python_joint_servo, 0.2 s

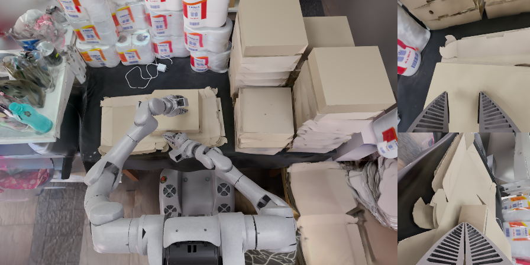R joints -79 -23 -47 -95 -57 1 23, 485 152 56, 53 68 -51, 51 22 83, 0. L joints 53 30 44 -94 22 38 -53, 632 48 106, 44 -38 -82, -90 -17 -41, 54. Camera -4 -19 1359, 36 0 -93, -3 -100 -1
right.servo_j([-1.385, -0.402, -0.816, -1.657, -1.000, 0.013, 0.406])
right.gripper.move(0.000)
left.servo_j([0.930, 0.525, 0.763, -1.637, 0.390, 0.662, -0.929])
left.gripper.move(0.054)

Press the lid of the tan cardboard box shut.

right.servo_j([-1.402, -0.422, -0.808, -1.684, -0.998, 0.010, 0.404])
left.servo_j([0.925, 0.526, 0.763, -1.638, 0.389, 0.667, -0.939])
left.gripper.move(0.056)
